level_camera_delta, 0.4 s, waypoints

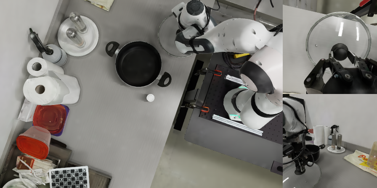R 213 1373 377, 1 100 -2, -14 -2 -99, 44. Camera 1487, 0 100 4, 100 0 0

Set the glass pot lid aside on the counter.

R494540516503500501460
